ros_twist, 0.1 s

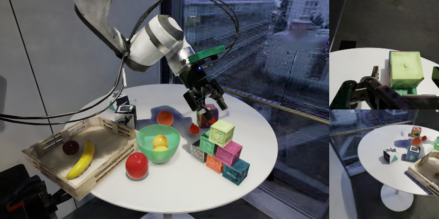R 668 -217 187, 2 -74 -67, -100 -3 0, 80. Camera 185 -485 494, 61 63 -48, 72 -69 0

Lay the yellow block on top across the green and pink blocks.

twist: {linear: {x: -0.002, y: 0.000, z: 0.065}, angular: {x: 0.00, y: 0.00, z: 0.00}}
gripper: {position: 0.080}
